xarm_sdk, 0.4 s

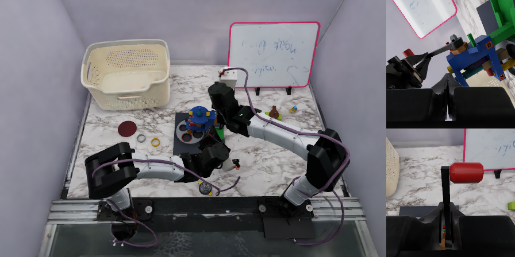R 387 -62 222, 94 -3 -35, -3 -100 0, 10. L 261 -33 174, 85 -40 -34, -12 49 -86, 0. Camera -168 55 940, 49 -1 -87, -1 -100 1
right.set_servo_cartesian([386.7, -61.8, 222.0, 179.8, -69.7, -1.8])
right.set_gripper_position(93)
left.set_servo_cartesian([260.7, -33.1, 174.2, -111.7, 21.4, -123.6])
left.set_gripper_position(0)

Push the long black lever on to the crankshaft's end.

right.set_servo_cartesian([387.7, -60.6, 221.4, 177.9, -68.7, -0.2])
right.set_gripper_position(0)
left.set_servo_cartesian([260.7, -33.1, 174.2, -111.8, 21.3, -123.6])
